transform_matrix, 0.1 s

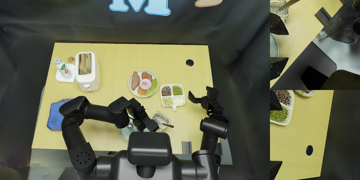R 481 -329 132, 78 24 -58, 29 -96 1, 108. L 180 -31 159, -32 -32 -89, -67 74 -2, 54. Camera 14 31 1256, 37 2 -93, 3 -100 -1
right matrix: 0.550 0.295 0.782 0.481 0.174 -0.956 0.238 -0.329 0.817 0.005 -0.577 0.132; gripper: 0.108
left matrix: -0.670 -0.667 -0.325 0.180 -0.588 0.744 -0.316 -0.031 0.453 -0.021 -0.891 0.159; gripper: 0.054

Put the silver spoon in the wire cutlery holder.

left matrix: -0.741 -0.625 -0.246 0.155 -0.592 0.781 -0.199 -0.001 0.316 -0.002 -0.949 0.138; gripper: 0.055
